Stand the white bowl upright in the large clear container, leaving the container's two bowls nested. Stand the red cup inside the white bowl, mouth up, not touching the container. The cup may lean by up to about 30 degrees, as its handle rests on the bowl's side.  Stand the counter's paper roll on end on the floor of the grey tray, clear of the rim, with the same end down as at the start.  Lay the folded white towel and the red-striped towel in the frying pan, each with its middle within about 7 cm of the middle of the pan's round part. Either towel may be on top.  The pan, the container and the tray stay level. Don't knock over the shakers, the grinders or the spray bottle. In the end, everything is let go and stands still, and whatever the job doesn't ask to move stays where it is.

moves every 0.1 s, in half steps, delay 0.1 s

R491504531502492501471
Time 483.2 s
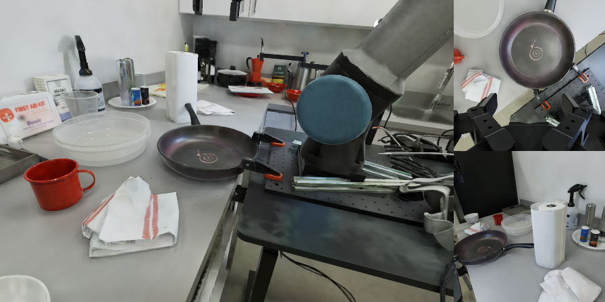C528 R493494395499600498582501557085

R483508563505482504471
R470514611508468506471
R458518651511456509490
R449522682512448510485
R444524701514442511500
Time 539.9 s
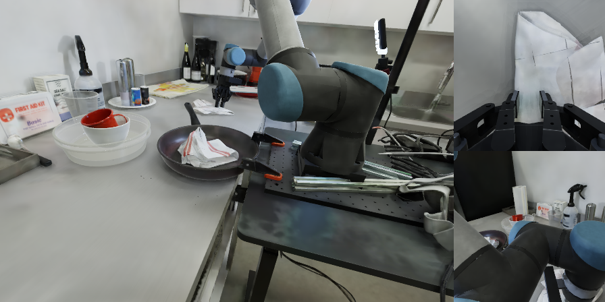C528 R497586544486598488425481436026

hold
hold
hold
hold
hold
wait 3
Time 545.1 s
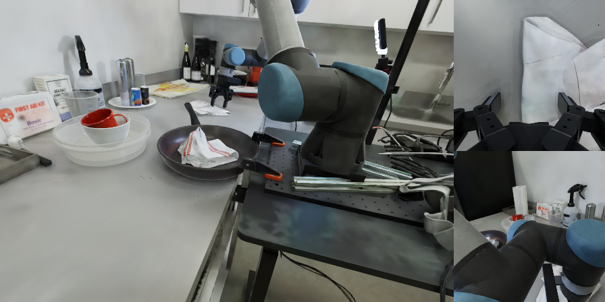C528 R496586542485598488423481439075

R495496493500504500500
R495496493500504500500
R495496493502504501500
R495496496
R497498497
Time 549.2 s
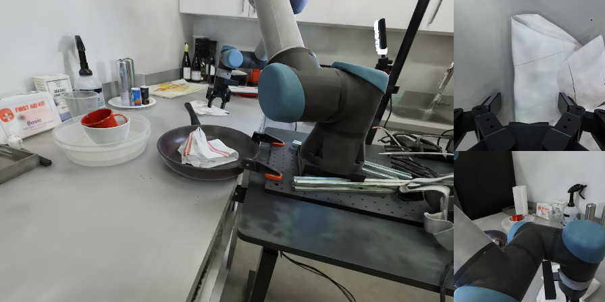C528 R493588540484598489421481441075

R490500497
R491500498
R491502498
R493502497
R494502498
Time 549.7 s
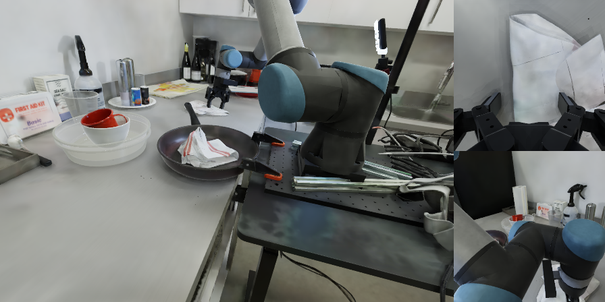C528 R492588539484598489421481441075

R496502499
R497502497
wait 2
R498500499499500502460
R498500499499500502460
R498500499499500502460
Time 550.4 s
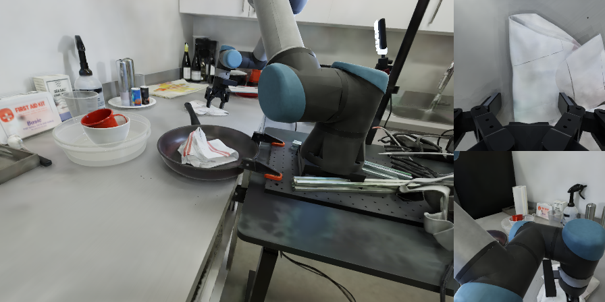C528 R491588539484598489421481441075

hold
R500500500498500499460
R504496501498500499460
R507490503498500499465
R506490505501500498465
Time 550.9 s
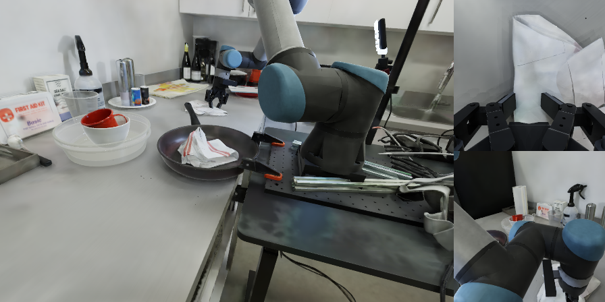C528 R491588539484598488422480441029

R506490505501500498476
R505492504501500498489
R505490507
R505490507
R505490507
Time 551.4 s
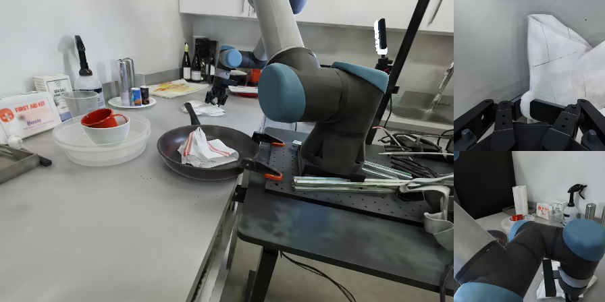C528 R491588539484598488421480441000

R505490507
R504490508
R504490508
R502490507
R503492505
R502494504
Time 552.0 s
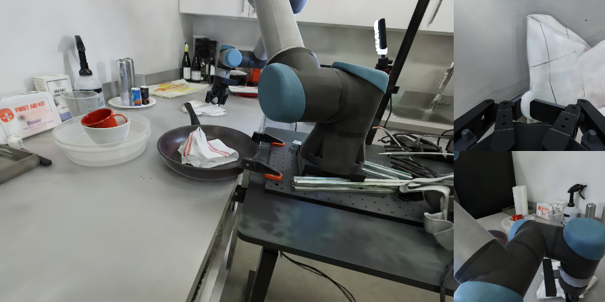C528 R492587539485598488421481441000

R502496501
hold
hold
hold
hold
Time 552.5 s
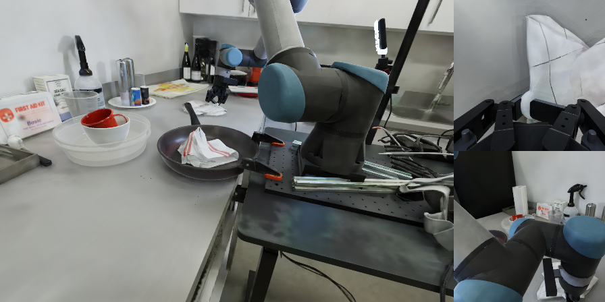C528 R492586540485598489421481441000

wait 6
R498490499496500505500
R498478499494500508500
R498466499491500511500
R499456502492500514500
R500462503494500511500
R499470504497500507500
R501480506
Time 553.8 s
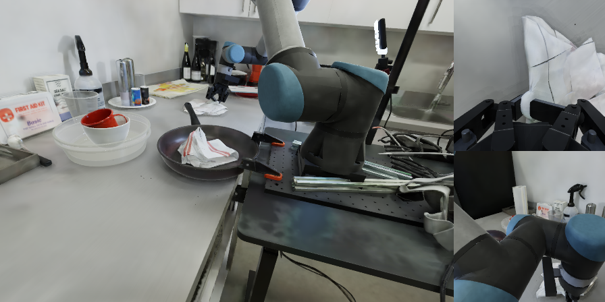C528 R492583539480597484422475442000

R501486506
R501490506
R501492506
R501494506
R499496504
